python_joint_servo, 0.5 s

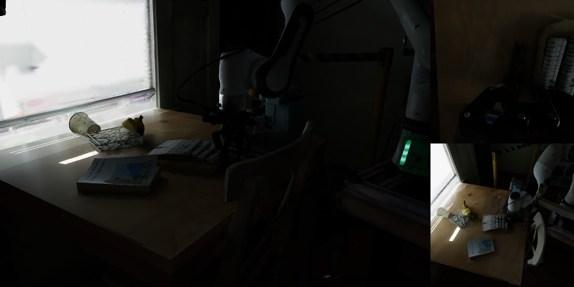R joints 26 31 18 -125 -22 154 123, 385 391 17, 0 0 -100, 87 49 0, 38. Camera -438 1104 449, 75 -58 -33, -62 -79 0
arm.servo_j([0.450, 0.544, 0.308, -2.188, -0.386, 2.680, 2.140])
arm.gripper.move(0.038)

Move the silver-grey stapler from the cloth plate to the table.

arm.servo_j([0.322, 0.307, 0.422, -2.262, -0.226, 2.528, 1.936])
